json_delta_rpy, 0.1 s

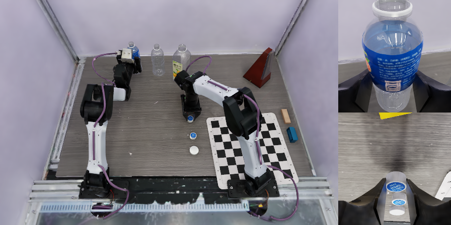R 322 -66 31, 5 3 -100, 6 -100 -2, 29. L 637 216 101, 99 -15 4, -15 -99 -1, 57. Camera -178 5 949, 50 3 -87, 0 -100 -3

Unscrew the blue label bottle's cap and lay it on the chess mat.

{"right": {"position": {"x": 0.7, "y": 0.3, "z": -0.8}, "rotation": {"roll": 0.2, "pitch": -0.1, "yaw": -0.1}, "grip": 0.00}, "left": {"position": {"x": -0.5, "y": 0.2, "z": -0.1}, "grip": 0.19}}
